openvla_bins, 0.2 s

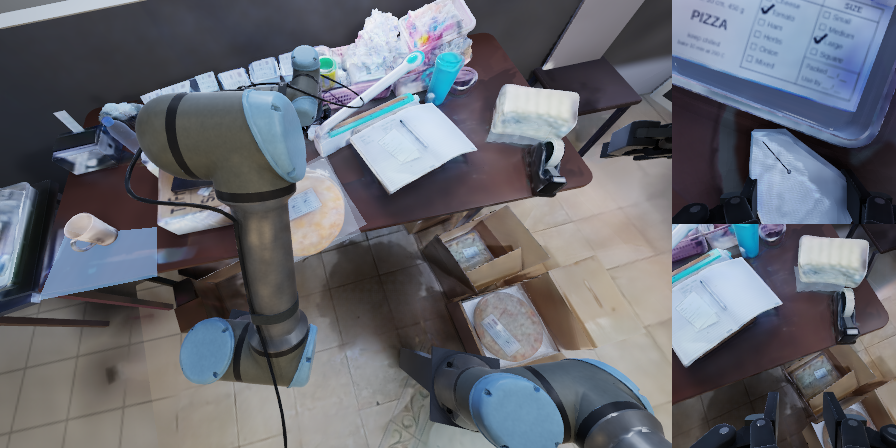R 405 -102 351, 16 -12 98, 98 12 -14, 38. L -83 -352 962, -1 25 97, 85 -51 14, 63. Camera 749, -8 -39 -92

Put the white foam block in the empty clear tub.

128 128 128 128 128 128 110 128 128 128 128 128 128 67
